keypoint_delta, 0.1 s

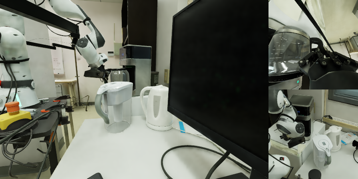R -228 99 944, 16 68 72, -97 -2 24, 20. Camera 221, 0 19 98, 100 0 0

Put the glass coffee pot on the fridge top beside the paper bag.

R463488498478498508515499497
